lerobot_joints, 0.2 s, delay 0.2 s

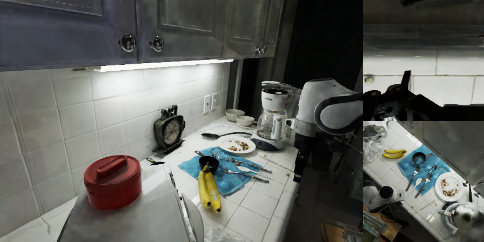R joints -18 -30 -21 -160 -14 129 -16, 273 -209 81, -2 1 -100, 17 98 1, 83. Camera 395 525 506, 41 -85 -34, -90 -44 2
{"j1.pos": -17.7, "j2.pos": -30.0, "j3.pos": -21.0, "j4.pos": -159.8, "j5.pos": -13.9, "j6.pos": 129.3, "j7.pos": -15.8, "grip.pos": 100}

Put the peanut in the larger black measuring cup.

{"j1.pos": -18.0, "j2.pos": -27.7, "j3.pos": -23.6, "j4.pos": -158.2, "j5.pos": -14.5, "j6.pos": 131.7, "j7.pos": -19.4, "grip.pos": 100}
